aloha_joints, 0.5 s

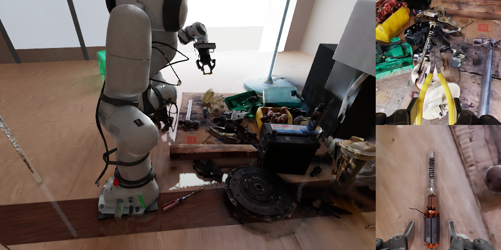R joints 31 14 34 -153 -54 170 58, 120 83 7, 9 15 -99, 85 -53 0, 47. L joints 3 6 28 -125 -41 101 139, 456 413 202, 1 -70 -71, -100 -2 0, 50. Camera 99 -827 642, 14 81 -56, 98 -17 0
[0.050, 0.104, 0.490, -2.188, -0.713, 1.760, 2.420, 0.56, 0.544, 0.240, 0.588, -2.676, -0.938, 2.966, 1.008, 0.53]

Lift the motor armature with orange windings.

[0.050, 0.104, 0.491, -2.188, -0.713, 1.760, 2.417, 0.12, 0.528, 0.229, 0.606, -2.684, -0.917, 2.965, 0.989, 0.00]
